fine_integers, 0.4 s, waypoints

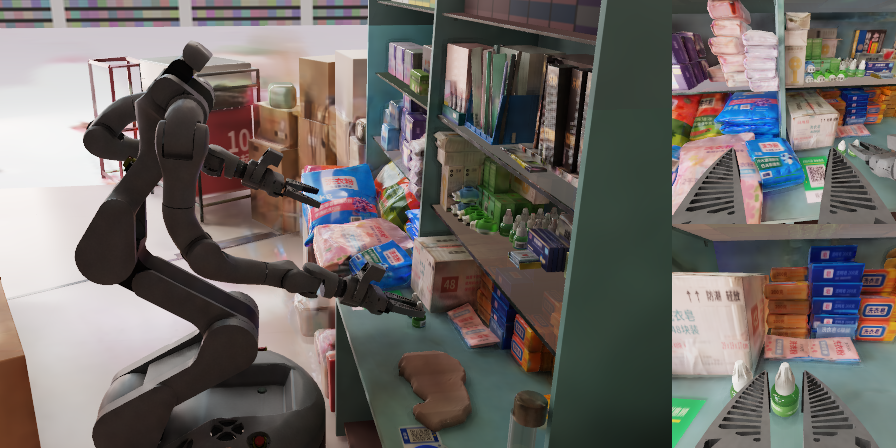R 610 -43 54, 92 12 -38, 13 -99 0, 44. L 339 261 303, 92 0 -39, -1 -100 -2, 119. Base. Camera 217 -1794 966, 8 94 -34, 100 -9 0
60989,-4293,5413,-25417,-1585,-17121,4408,33915,26085,30325,-26081,401,-17299,11864,0,0,0

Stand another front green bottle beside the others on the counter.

61032,-4165,6465,-25420,-1592,-17164,4622,33935,26087,30294,-26087,399,-17291,11863,-1,0,0
